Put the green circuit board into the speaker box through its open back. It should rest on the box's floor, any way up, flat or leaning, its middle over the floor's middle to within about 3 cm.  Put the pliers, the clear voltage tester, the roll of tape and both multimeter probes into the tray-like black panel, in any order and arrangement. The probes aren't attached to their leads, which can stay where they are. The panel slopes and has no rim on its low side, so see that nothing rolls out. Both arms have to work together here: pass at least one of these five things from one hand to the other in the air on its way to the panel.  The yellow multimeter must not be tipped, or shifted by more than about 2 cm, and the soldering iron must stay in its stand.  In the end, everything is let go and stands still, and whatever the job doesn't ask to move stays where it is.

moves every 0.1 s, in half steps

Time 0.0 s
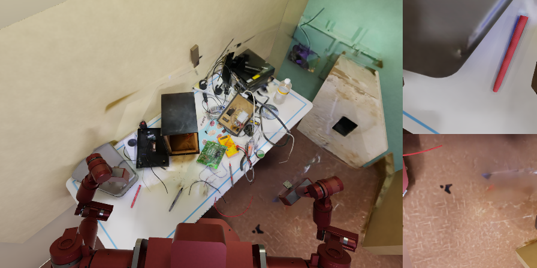C561 R607774317502597524580484558074e633761269 L400770328500600499600500495074e372752294

R488498505501504501470 L513498499500502500470
R483494511501506501470 L526496498501504499470
R459490521504512504489 L551492497504510499490e502486517
R441486530505518506500e464492547 L572490496504514499500e507478526
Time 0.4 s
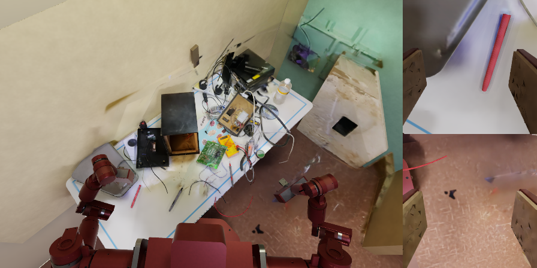C561 R600773320501597525584486552046e627761274 L407769327500600500600500491047e375751296

R417480543507522507500e446486563 L592486494506516497500
R406476551507524507500 L612484492509518498500
R398474555507524510500 L622484494507522499500
R396474555507522510500 L622484494507522499500e562468547
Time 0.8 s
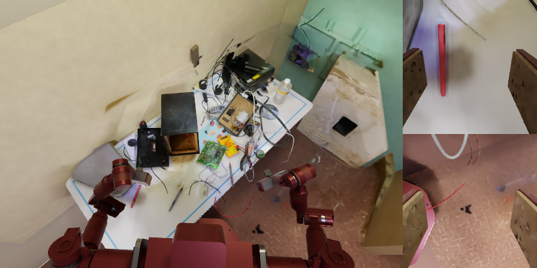C561 R579768331499596529593490535046e612758287 L430766326501600505597500478046e388748303

R394472556508522509500 L623484493507520496500e557460545
R396472558508522509500 L621482493506520497500
R397474556505522509500e419468539 L622482494507520499500
R398474555505524509500e418466532 L619484494507520499500
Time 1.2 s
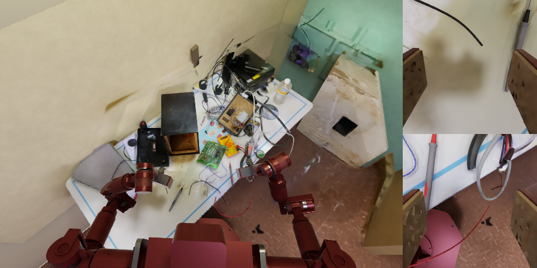C561 R556763343498594534598496518045e593752295 L455763325503600509593501464046e403741311

R414478549507520507500 L601486495506516497500
R430482539505516506500 L584486494506514497500e549466518
R455488528504512504500 L558490495504510499500e529468517
R471490519503508503500 L537492496501506499500
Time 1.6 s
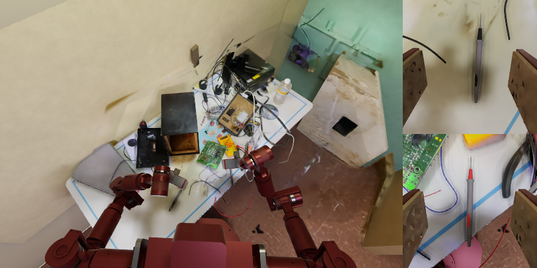C561 R542759350497593537600500508045e581748299 L471761325505599513590501456046e413736314

R490496509 L519496497
R501500504 L506498497
R507502502
R507500502
R507500502
R507502502
R504502502
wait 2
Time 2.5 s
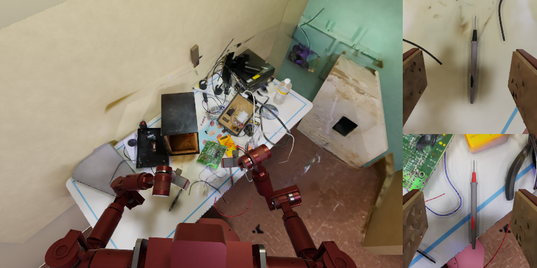C561 R541759351498593537600500507045e580747298 L472761325505599512590501456046e414736314

R503512494500500500489 L498514491500502500488
R503526489500500500489 L495526483500502500488
R505556476 L489554470
R507578469 L485576457
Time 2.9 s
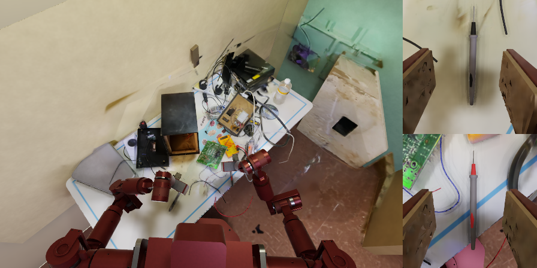C561 R542767347497593538600500507036e582753293 L471769320506599513589501455036e410741310

R510602458 L480598442500502500500
R512616454 L477612437
R509610465 L480606448
R505598479 L483594461
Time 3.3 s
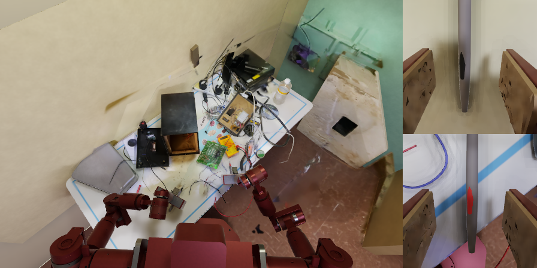C561 R543789340497593538600500507036e588766279 L467790309506599513589501454036e401754299

R503568492 L487568477
R503546494 L492546485e487530463
R501522499 L497520494e500520476
R501506499 L499506496
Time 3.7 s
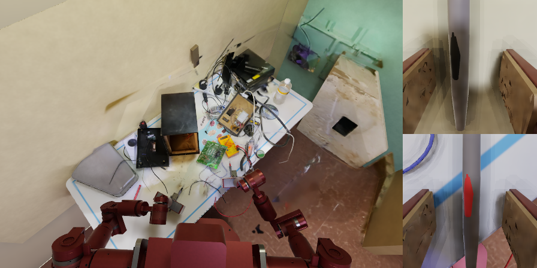C561 R543797339497593538600500507036e591769273 L465799306506599513589501454036e397759293

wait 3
R500502500 L499502501
R500504500 L497504503
L496504501
hold
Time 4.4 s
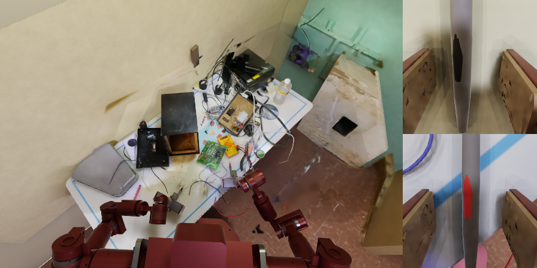C561 R544797339497593538600500507036e591769273 L465799306506599513589501454036e397759293

R500504500 L499502501e506510486
R503504500 L499502501e508512485
R501504499 L499504499
L497504500
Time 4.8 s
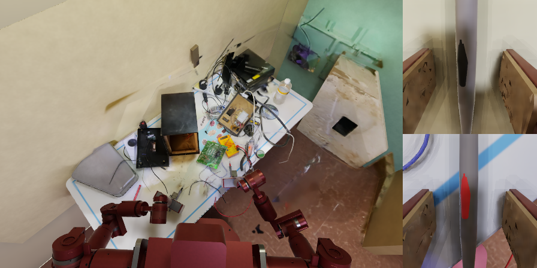C561 R544797339497593538600500507036e591769273 L465799307506599513589501454035e397760291

R500504500
R500504500 L500504500
R500504500 Le508510488
R500504500 L500504500e508512485
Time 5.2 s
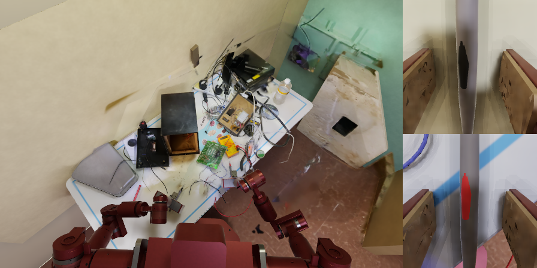C561 R544798339497593538600500507036e591770272 L465799307506599513588501453035e397761290

R500500500 L500500500
R500500500 L500500500
L499500499
L499498499
hold
R500502500
R500504500
R500504500
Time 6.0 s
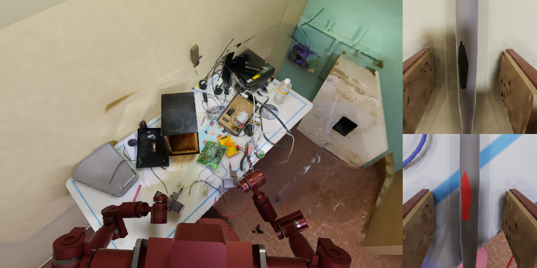C561 R544799339497593538600500507036e591770272 L465799307506599513589501454035e398762289

R500504500
R500504500
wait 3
R500498500
R501496499
R500496497
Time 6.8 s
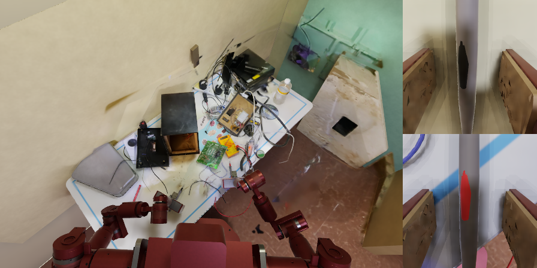C561 R544799339497593538600500507036e591770272 L465799307506599513589501454035e398762289

hold
hold
hold
hold
R500500500500500500465 L500500500500500500466
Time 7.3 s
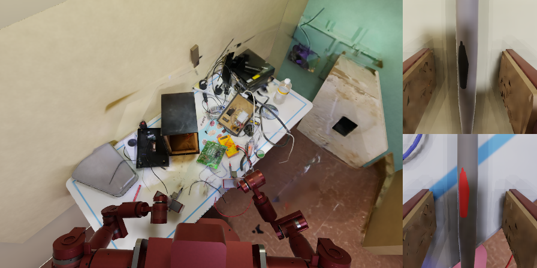C561 R544799339498593537600500506023e591770272 L465799307506599513589501454023e398762289

R500500500500500500465 L500500500500500500466
R500500500500500500490 L500500500500500500490
R500500500500500500492 L500500500500500500492
R501500501500500500492 L500500500500500500492
R500500500500500500492 L500500500500500500492
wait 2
R501492499 L499486501
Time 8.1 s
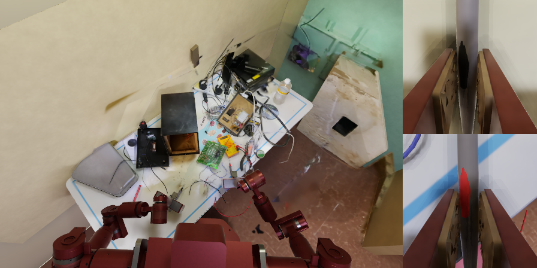C561 R544799339498593537600500506009e591770272 L465799307506599513589501454010e398761289

R500484497 L499472501
R495470491500492500492 L489462518503486503492
R491458484500482500492 L477456534503472506492
R483448472500468500492 L458458560503468506492e515490516
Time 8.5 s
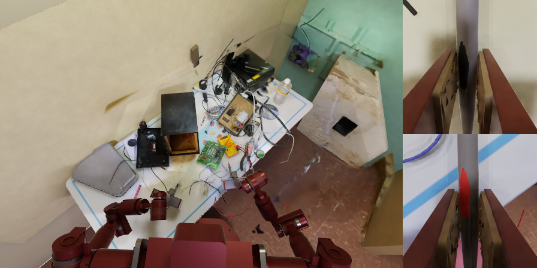C561 R543792336494593537599500516009e591768275 L461792312501599514594504466010e401759292

R476442465500458500492 L444462581504466507492e500484521
R466440472500452500492 L432468595502468509492
R460440480500448500492 L425470601503474506492
R451448496500446500492 L423474606501476504492
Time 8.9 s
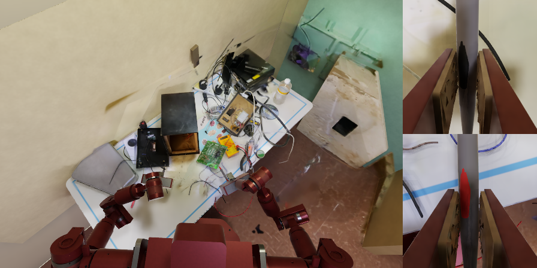C561 R536780331482593532586500551009e591764282 L446785332493599515599509488010e397754299

R442456510501446501492 L423478606501478504492
R435462524501448501492 L426486609504478504492
R431466531500448500492 L429492612503478506492
R432466530500446500492 L435500616501480504492
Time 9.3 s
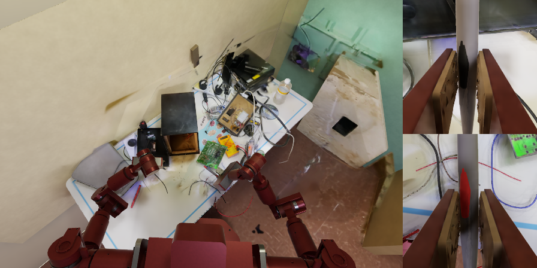C561 R522772335470593522559500581009e586755292 L431783355487598515599513504010e390745306

R435466527500446500492 L441504616503480503492
R444470522500450500492 L449508604503482503492
R453472516500454500492e462460527 L458510593503484503492
R463478513500464500492e464470517 L473520565503488503492
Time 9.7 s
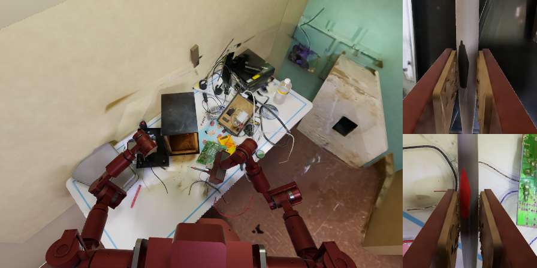C561 R511767340465593510527499596009e580746300 L420785376483597514597515517010e390738312

R467482508499472501492 L484526542501494501492
R478488506500480500492 L492532518
R486490505500486500492 L498532504
R493496501500492500492 L500520500
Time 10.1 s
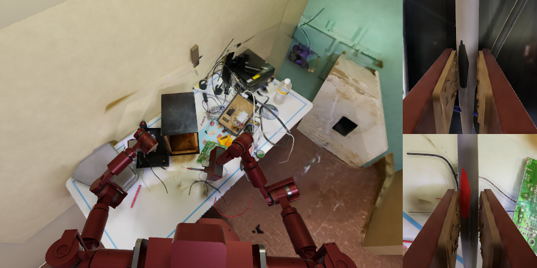C561 R507764341463593505514500599009e577742303 L419791380482597515597515519010e391737313

Re490502495 L500506500
Re492504494
hold
hold
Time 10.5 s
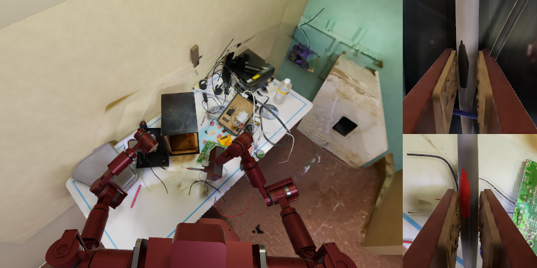C561 R507764341463593505513500599009e576742302 L419791380482597515597515518010e391737312

hold
L500500500500500500514
L500500500500500500512
hold
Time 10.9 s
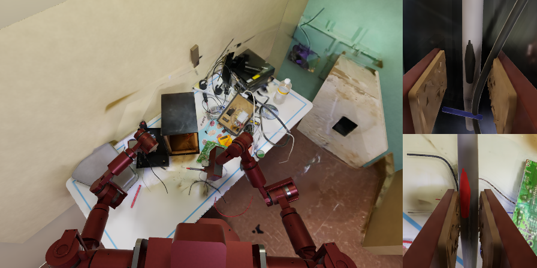C561 R507764341463593505513500599009e576742302 L419791380482597515597515518022e391737312

hold
hold
hold
L501486499
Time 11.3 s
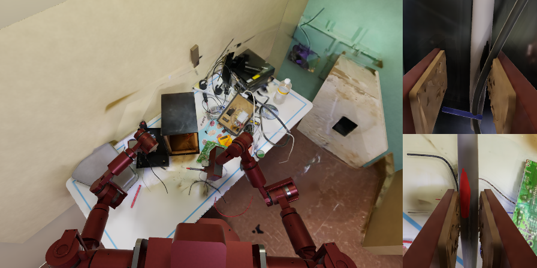C561 R507764341463593505513500599009e576742302 L419791380482597514597515518022e391737312

L503472497
L513452491503514497500
L525436486506526492500
L533444480511544485500
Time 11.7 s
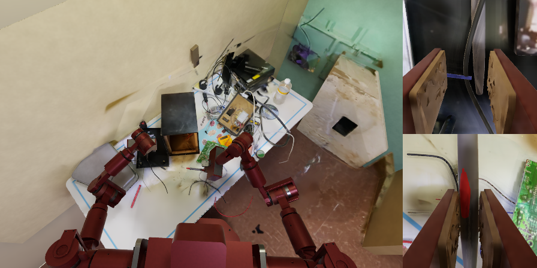C561 R507764341463593505513500599009e576742302 L423781377489597520599511503022e388737312

L539454478514560479500
L542460472514564477500
L547460468514564477500
L557462461515564478500
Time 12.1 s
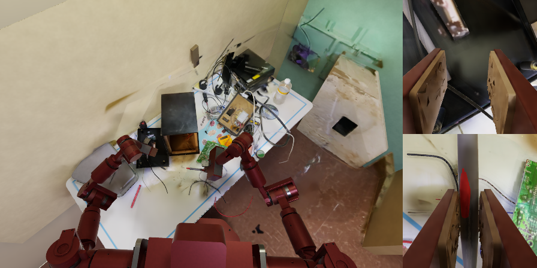C561 R507764341463593505513500599009e576742302 L433771371517594529590497456022e378739307

L564464458515564478500
L577464445514566477500
L586464437514564477500
L596466433514564477500
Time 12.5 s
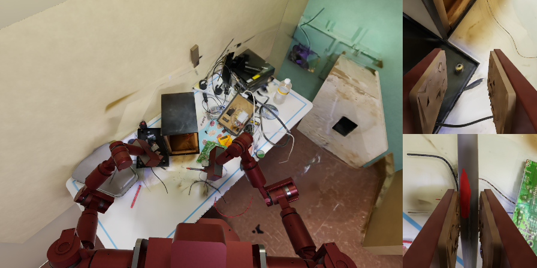C561 R507764341463593505513500599009e576742302 L450764360546586523557492418022e375742304

L603466432514566477500
L609466441514566477500
L608466450514564477500
L594472463512554481500
